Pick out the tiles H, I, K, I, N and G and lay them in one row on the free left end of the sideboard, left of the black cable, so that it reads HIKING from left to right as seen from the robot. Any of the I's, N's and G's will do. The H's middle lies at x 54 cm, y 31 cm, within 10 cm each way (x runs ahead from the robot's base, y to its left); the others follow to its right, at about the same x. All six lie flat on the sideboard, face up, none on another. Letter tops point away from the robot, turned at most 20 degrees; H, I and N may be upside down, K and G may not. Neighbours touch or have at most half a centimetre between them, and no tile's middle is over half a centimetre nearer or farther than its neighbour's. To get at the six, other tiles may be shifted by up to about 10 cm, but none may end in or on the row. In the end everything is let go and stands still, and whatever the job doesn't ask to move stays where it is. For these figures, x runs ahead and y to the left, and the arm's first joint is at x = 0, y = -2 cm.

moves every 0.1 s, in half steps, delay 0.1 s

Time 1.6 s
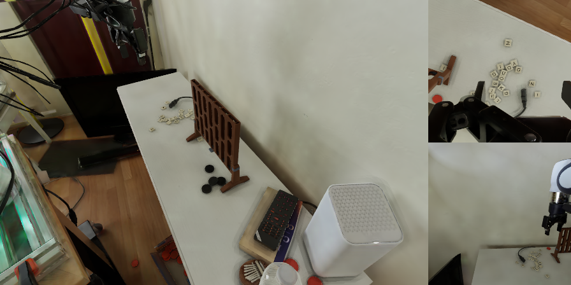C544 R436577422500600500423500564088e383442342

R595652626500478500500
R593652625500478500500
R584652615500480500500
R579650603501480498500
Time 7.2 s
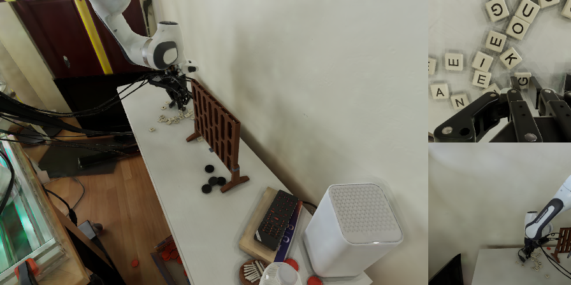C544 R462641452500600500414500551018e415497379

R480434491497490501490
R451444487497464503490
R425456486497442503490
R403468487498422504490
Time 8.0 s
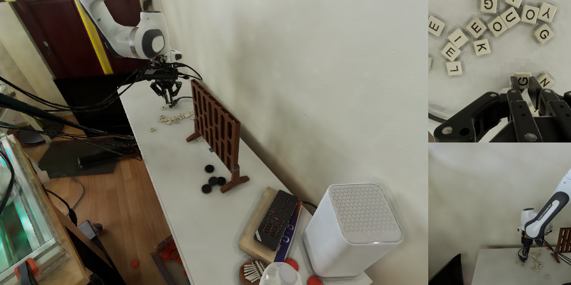C544 R446634454501600498400501498018e412488378

R392512491505396502490
R399518492505402502490
R404520494505408504490
R428518498505432504490
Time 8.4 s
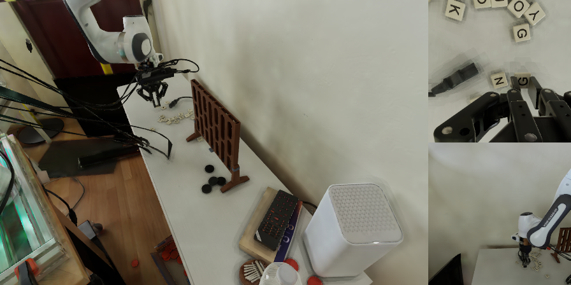C544 R432637453501600497414500449018e411487378

R448518503506454505490
R470516508507474503490
R483512512507486503490
R489510515507492503490
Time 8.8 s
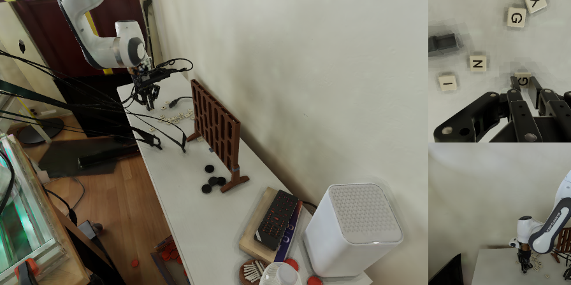C544 R425641452501600497429498430018e411488379

R494506519508496501490
R495504520508498501490
R495504520508498501490
R494504517506498501490
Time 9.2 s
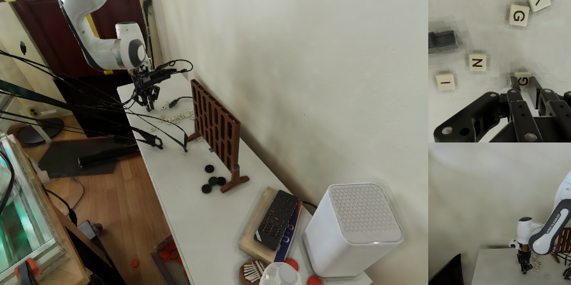C544 R425642453501600497430498429018e411489379

R493502516505500502490
R493502515505500502490
R492500514505500502490
R492498514505500502490
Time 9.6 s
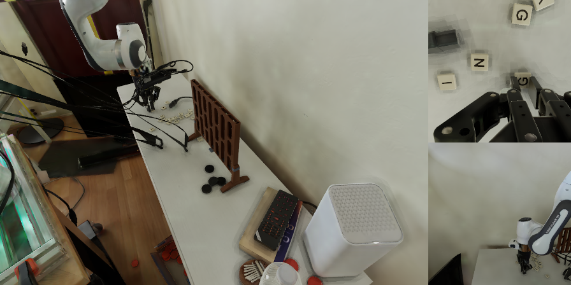C544 R426642453501600497430498429018e412490380

R491498511505500502490
R492498507
R496500505
hold
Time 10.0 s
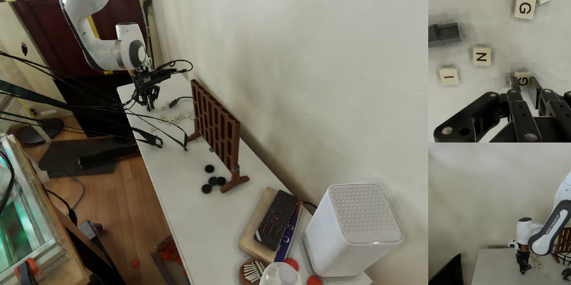C544 R425642455500600499430500428018e412490380

hold
hold
hold
R499498497500500500514
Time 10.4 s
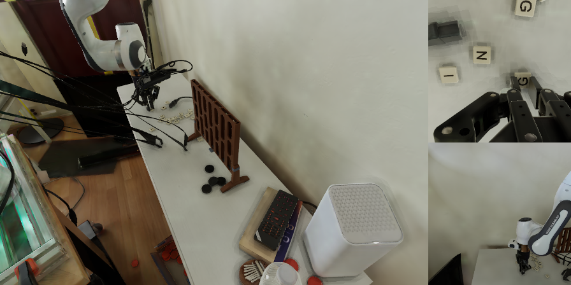C544 R425642455500600500430500428018e412491380

R499498497500500500513
R499486497500500500513
R499474497500500500506
R511468500
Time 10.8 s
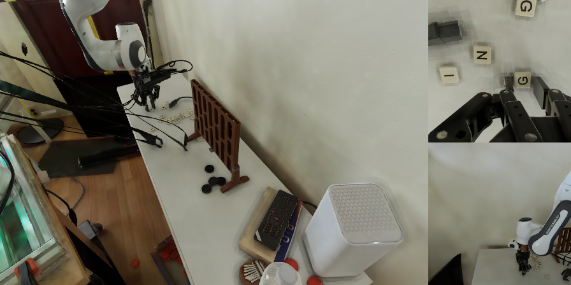C544 R425642455500600500430500428031e412491379

R523462502500502500500
R553466504498506499500
R579470509496508498500
R577482508496508498495
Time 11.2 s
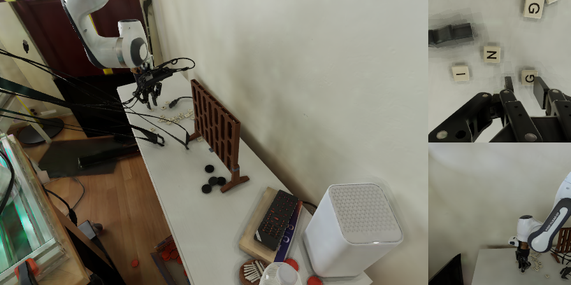C544 R428639457499600502429501429031e413490378

R564492509494506499495
R534508507494504499500
R511518505493502501500
R499522502
